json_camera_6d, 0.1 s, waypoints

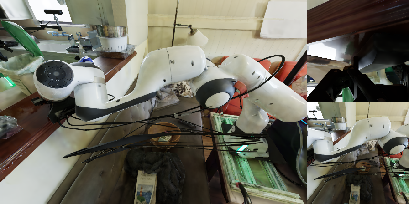R -444 -16 548, -63 14 76, -63 47 -61, 57. Camera 980, 1 -79 -62
{"arm": {"position": [-0.444, -0.016, 0.548], "rotation": [0.448, 0.870, 0.207, -0.633, 0.472, -0.614], "gripper": 0.057}}

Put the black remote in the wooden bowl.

{"arm": {"position": [-0.434, -0.032, 0.536], "rotation": [0.449, 0.870, 0.205, -0.631, 0.470, -0.617], "gripper": 0.017}}
